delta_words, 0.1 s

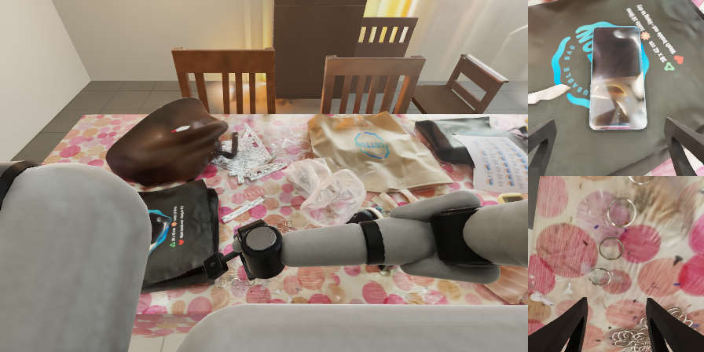R -14 599 285, 7 100 6, -40 -2 92, 47. L -363 546 293, 22 69 68, 95 -1 -31, 88. Base. Camera 658, 0 71 70, 100 0 0

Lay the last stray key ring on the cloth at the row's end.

R left 1 up 28 near 4 tipnear 2 cw 1 tipleft 5 open 25 L right 0 tipaway 0 open 2
